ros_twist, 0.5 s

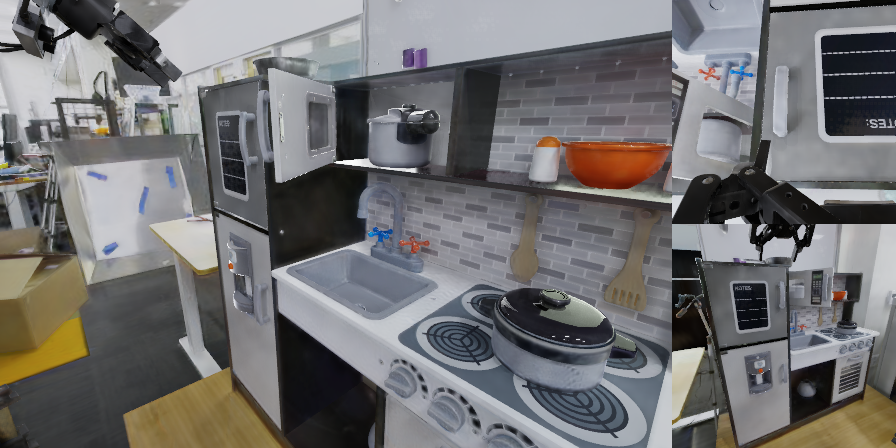R 513 113 355, 72 -19 -67, 26 97 0, 90. Camera 205 -489 283, 75 60 -28, 62 -78 0

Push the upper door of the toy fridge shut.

finished: true
